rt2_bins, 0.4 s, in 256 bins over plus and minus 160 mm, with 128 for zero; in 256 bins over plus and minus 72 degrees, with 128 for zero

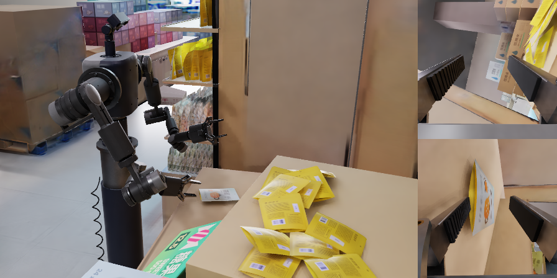R 356 49 63, 71 61 -35, 30 18 94, 59. L 474 129 349, 82 -45 37, 25 -30 -92, 65. Camera 615 -1772 988, -10 93 -34, 99 11 0

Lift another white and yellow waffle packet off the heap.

0 123 124 141 128 128 128 45 128 128 128 128 128 128 31
